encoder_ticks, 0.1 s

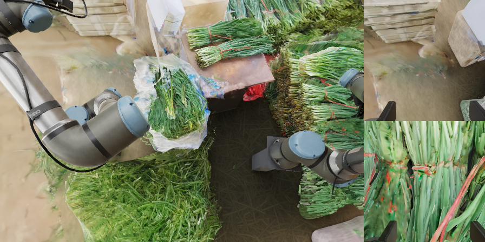R joints -122 -91 -134 -45 88 -129, 257 -799 59, 0 -1 -100, 99 13 0, 87. L joints -45 -53 -110 -86 73 40, 366 536 430, 47 2 -88, 2 -100 -1, 87. Camera -248 19 1099, 32 2 -95, 10 -99 1
662,1009,528,1541,3052,577,87,1533,1444,798,1069,2879,2503,87

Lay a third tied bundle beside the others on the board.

659,998,530,1546,3054,577,87,1533,1444,798,1069,2879,2503,87
